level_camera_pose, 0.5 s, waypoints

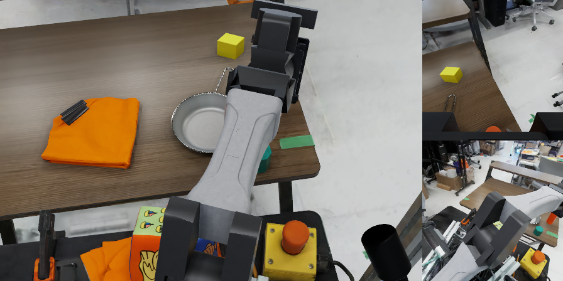R 109 710 627, 22 57 79, 96 0 -27, 30. Camera 819, 0 81 58, 100 0 0
R527678407522557579596500473030

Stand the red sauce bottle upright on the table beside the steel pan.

R528683405522562575596500471026
